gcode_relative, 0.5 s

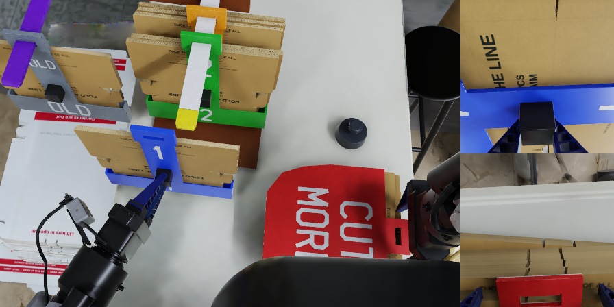R 282 -266 73, 0 0 -100, -100 7 0, 95. L 355 161 137, 89 -45 -4, 3 -1 100, 26. Camera 121 38 891, 36 1 -93, 3 -100 0

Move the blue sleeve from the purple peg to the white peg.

T1 G91 G1 X0.0 Y0.0 Z0.0 A0.0 B0.0 C0.0 S95.0
T2 G91 G1 X-5.2 Y-33.5 Z1.1 A-0.1 B-0.1 C-0.1 S7.2
